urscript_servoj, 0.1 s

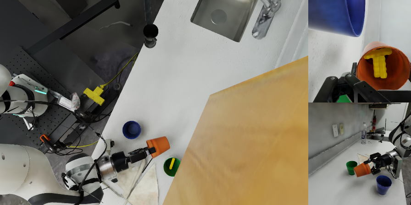R joints 5 20 0 -135 117 112 -68, 561 247 103, 45 88 -17, 8 15 99, 79. Camera 480 344 966, -5 5 -100, 74 68 0
servoj([0.0908, 0.3532, -0.0007, -2.3633, 2.0340, 1.9468, -1.1865])
rq_move(27)

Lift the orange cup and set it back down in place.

servoj([0.0894, 0.2886, 0.0069, -2.3855, 2.0204, 1.9768, -0.9992])
rq_move(143)
